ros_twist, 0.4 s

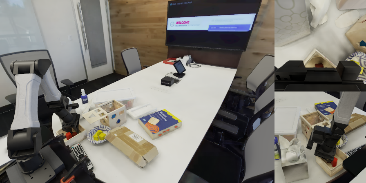R 242 229 31, 35 3 -94, 59 -78 20, 39. Camera -10 -493 640, 70 56 -45, 62 -79 -2

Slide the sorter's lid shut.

twist: {linear: {x: -0.025, y: -0.023, z: 0.153}, angular: {x: -0.11, y: 0.08, z: 0.00}}
gripper: {position: 0.039}
